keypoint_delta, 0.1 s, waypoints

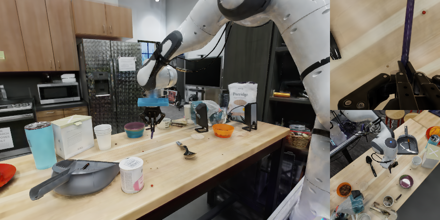R -69 301 816, -2 100 1, -100 -2 -1, 9. Camera 385, -1 24 97, 100 2 0

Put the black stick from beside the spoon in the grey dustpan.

R489494478496499500513501498
